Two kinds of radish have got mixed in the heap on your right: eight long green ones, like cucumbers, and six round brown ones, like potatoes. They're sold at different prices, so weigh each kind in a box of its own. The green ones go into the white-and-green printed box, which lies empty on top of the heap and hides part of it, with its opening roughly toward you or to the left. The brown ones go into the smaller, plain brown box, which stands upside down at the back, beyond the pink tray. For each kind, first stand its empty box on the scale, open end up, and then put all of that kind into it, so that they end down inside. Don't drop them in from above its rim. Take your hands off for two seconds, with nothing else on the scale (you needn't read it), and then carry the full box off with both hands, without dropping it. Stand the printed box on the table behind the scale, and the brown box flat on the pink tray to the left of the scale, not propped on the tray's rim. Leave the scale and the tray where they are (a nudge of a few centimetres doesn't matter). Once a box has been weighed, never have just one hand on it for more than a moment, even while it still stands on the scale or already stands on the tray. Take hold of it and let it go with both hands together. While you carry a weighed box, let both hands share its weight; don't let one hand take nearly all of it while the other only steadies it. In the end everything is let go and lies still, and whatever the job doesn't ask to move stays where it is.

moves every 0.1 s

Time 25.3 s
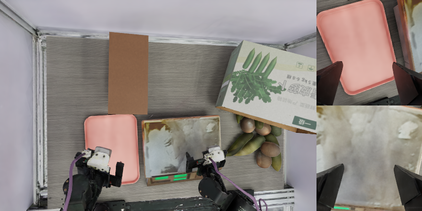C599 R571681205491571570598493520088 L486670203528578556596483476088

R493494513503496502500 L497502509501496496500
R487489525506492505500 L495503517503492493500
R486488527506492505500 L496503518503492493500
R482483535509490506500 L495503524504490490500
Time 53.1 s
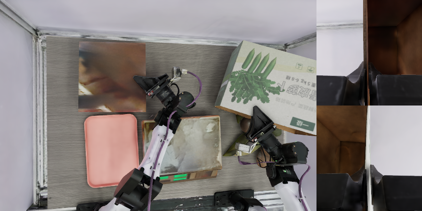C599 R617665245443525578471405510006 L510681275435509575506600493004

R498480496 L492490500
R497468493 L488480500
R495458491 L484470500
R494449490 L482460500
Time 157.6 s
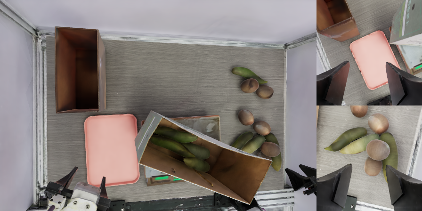C599 R661661190482569570598505519059 L481620208528564571593501463065

R531530490497507495500
R536537487495510496500
R529530489496507497500
R529529490496507496500
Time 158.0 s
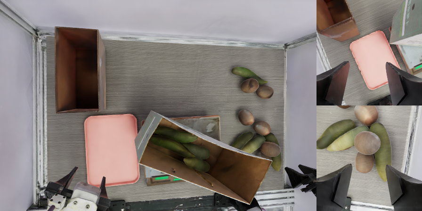C599 R668669188489571569599504511059 L481620208528564571593501463065

R531530489497508495500
R534536486496509495500
R528530488496508496500
R525527489496506496500
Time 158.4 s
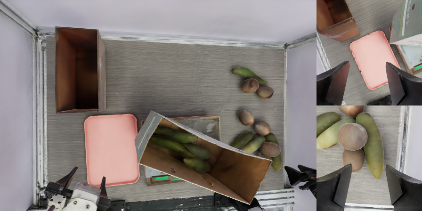C599 R676677185496573568600502504059 L481620208528564571593501463065

R521525491497506497500
R519527489497506498500
R517526489496506499500
R514522490497505499500
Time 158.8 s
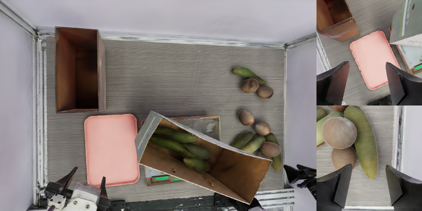C599 R680683184499575567600501500059 L481620208528564571593501463065

R513518491497505499500
R510517491497504500500
R507514492497504500500
R503513491497503501500
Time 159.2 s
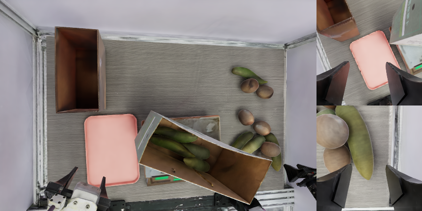C599 R683686183502575566600500498059 L481620208528564571593501463065

R500514490497503503500
R499515490497503504500
R498516490497503504500
R497514491497503504500
